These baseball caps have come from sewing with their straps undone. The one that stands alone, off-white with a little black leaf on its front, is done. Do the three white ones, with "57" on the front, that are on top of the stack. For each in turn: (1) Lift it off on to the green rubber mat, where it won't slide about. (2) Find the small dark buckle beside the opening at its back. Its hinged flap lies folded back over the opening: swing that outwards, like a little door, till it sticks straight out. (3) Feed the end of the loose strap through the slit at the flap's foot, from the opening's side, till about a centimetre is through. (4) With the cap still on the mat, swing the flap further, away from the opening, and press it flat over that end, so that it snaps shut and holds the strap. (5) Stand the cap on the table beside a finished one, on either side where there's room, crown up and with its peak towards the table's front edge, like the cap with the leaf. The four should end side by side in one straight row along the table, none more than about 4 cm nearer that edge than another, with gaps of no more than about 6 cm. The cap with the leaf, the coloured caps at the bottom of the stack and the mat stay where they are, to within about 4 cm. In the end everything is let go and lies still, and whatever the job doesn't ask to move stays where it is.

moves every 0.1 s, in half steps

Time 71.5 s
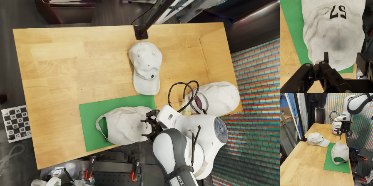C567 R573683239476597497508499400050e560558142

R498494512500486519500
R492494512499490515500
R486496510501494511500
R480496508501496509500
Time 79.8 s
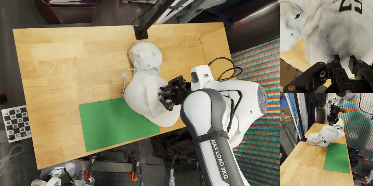C567 R579658276474595517448501414017e559559156

R521512579499538502490
R525514587497542501490
R528514596497546501490
R524516583499538502490
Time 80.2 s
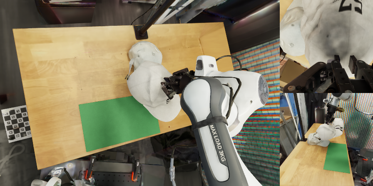C567 R582657284477595521435500424017e559560162

R526516589499542502490
R528518596499546502490
R522516582500538500490
R524516589500542500490
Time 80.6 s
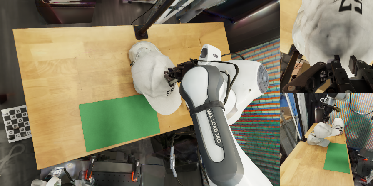C567 R586656295482595525420501439017e559562170

R528518596499546502490
R523518580499538502490
R531520587500540500490
R538522592500546500490
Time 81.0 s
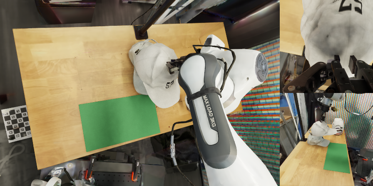C567 R589656304486595528410500456017e558565177

R553522597500550500490
R565524599498550499490
R556526577498536499490
R566528574499522497490
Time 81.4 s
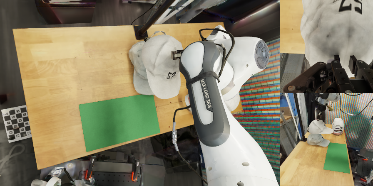C567 R596656315492595531403500474017e559569185

R571530569498512499490
R573528565498508499490
R580532564497506501490
R585534561
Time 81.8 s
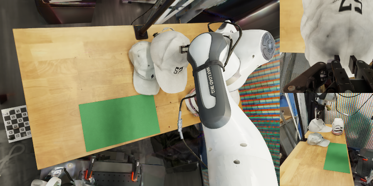C567 R607656321495595531402502478017e562575193

R581536560
R585542559
R585546559
R578548555
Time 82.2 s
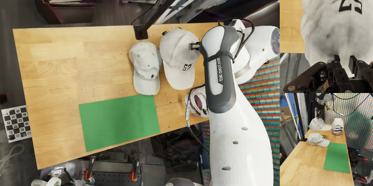C567 R618658325496595530402502479017e566581199

R573564553
R568580549
R553578544500498506490
R549590540500498506490
